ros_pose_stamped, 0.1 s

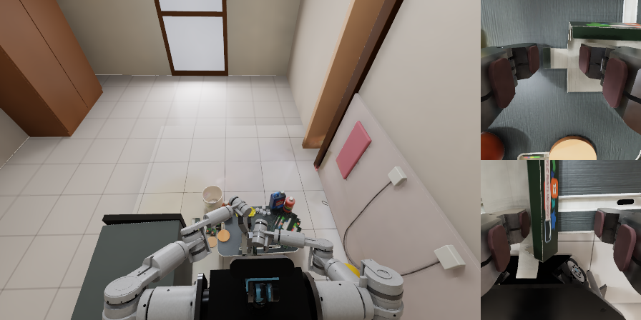R 394 -96 16, 0 -3 -100, -3 -100 3, 101. L 528 -49 35, -1 -25 -97, -100 3 0, 67. Camera -86 66 1549, 65 -3 -76, -3 -100 2
right_pose: {position: {x: 0.3943, y: -0.0965, z: 0.0158}, orientation: {x: 1.000, y: -0.014, z: 0.000, w: 0.017}}
right_gripper: {position: 0.1009}
left_pose: {position: {x: 0.5275, y: -0.0485, z: 0.0346}, orientation: {x: 0.691, y: -0.711, z: 0.088, w: 0.092}}
left_gripper: {position: 0.0665}

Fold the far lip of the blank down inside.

right_pose: {position: {x: 0.3941, y: -0.0967, z: 0.0158}, orientation: {x: 1.000, y: -0.014, z: 0.000, w: 0.017}}
right_gripper: {position: 0.1007}
left_pose: {position: {x: 0.5294, y: -0.0478, z: 0.0306}, orientation: {x: 0.691, y: -0.712, z: 0.085, w: 0.092}}
left_gripper: {position: 0.0658}
